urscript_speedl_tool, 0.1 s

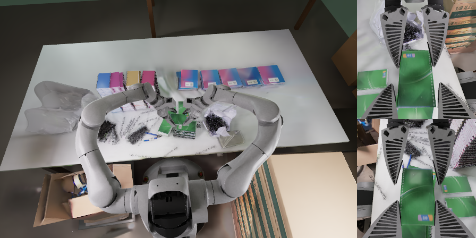R 27 1129 619, -47 88 1, 4 1 100, 75. L -37 1130 622, 46 89 -3, -6 0 -100, 95. Camera 1310, -1 88 48, 100 1 0

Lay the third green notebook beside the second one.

speedl(in_tool([0.000, 0.000, 0.000, 0.00, 0.00, 0.00]), a=5) # right
rq_move(112) # right
speedl(in_tool([-0.018, 0.017, -0.144, 0.00, 0.02, -0.05]), a=5) # left
rq_move(52) # left
